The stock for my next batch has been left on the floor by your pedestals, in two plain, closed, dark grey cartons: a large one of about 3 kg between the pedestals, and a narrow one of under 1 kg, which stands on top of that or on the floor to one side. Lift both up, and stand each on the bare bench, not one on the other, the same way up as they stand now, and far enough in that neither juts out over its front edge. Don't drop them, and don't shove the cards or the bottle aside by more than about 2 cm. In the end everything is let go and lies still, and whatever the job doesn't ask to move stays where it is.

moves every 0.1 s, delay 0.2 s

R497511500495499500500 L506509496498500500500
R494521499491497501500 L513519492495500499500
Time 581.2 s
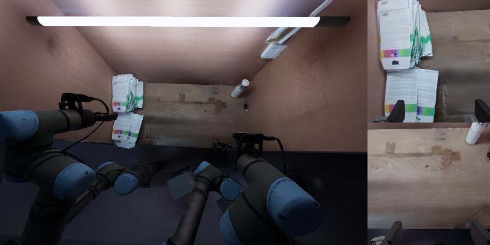C575 R547625260502588547600500495087 L401628295502590543600501492087

R486538497485495500500 L523533485491500499500
R482545495483495498500 L529540481489500499500
R473555489482495495500 L536551475486501500500
R469558484484495493500 L540556472485501500500
R465560476488496491500 L542559469485500501500
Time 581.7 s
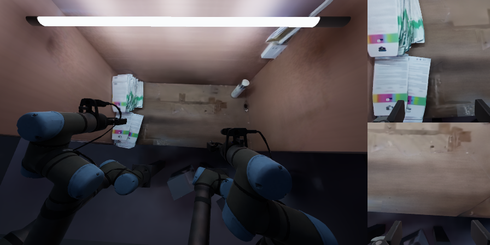C575 R540641258502596527600497502087 L412643288503595530600499492087

R465559473490496490500 L543558468485500501500
R466557467494497490500 L542557466485500502500
R467556465496496490500 L542557464486500502500
R468555461499496490500 L542556462487499503500
R469554460500496491500 L541555461487499504500
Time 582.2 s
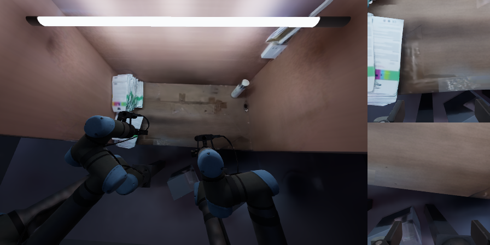C575 R523671243517598513598481511087 L433672271501600504600499492087

R472553457502496492500 L541554460488499504500
R473553455503495493500 L540553458489500504500
R476553453505495493500 L539552456490499504500
R478552452505495494500 L538551455490499505500
R481551450506495495500 L537551453491499505500
